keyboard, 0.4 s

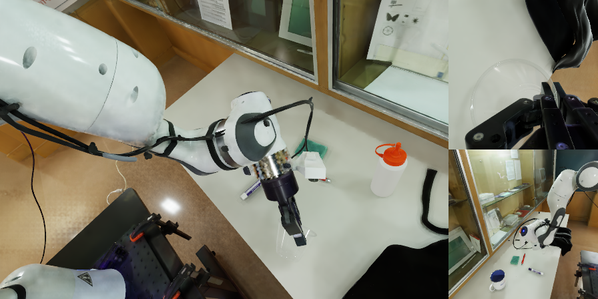R -30 596 145, 14 71 -69, -2 -69 -72, 7. Camera 700, -28 77 57, 94 34 0

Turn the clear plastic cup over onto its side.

> d7 f16 w6 k2 q9 j8 x7
